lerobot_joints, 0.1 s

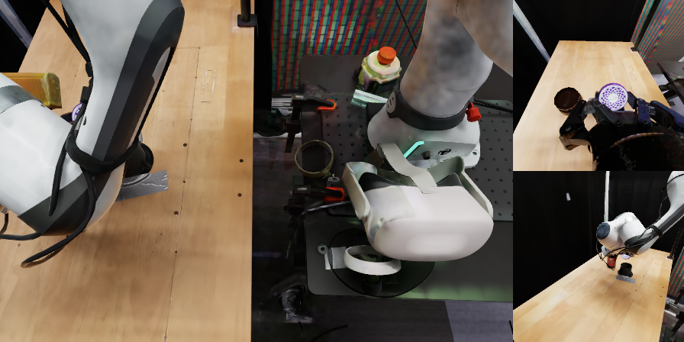R joints 16 36 11 -97 -52 97 -42, 591 79 149, 0 -79 -62, -100 -2 3, 66. Camera 274 405 621, 3 -46 -89, -100 -7 0
{"j1.pos": 15.6, "j2.pos": 36.2, "j3.pos": 11.5, "j4.pos": -96.8, "j5.pos": -51.8, "j6.pos": 97.1, "j7.pos": -42.0, "grip.pos": 76}

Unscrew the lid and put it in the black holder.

{"j1.pos": 22.4, "j2.pos": 45.0, "j3.pos": 8.2, "j4.pos": -91.5, "j5.pos": -56.5, "j6.pos": 87.7, "j7.pos": -35.5, "grip.pos": 30}
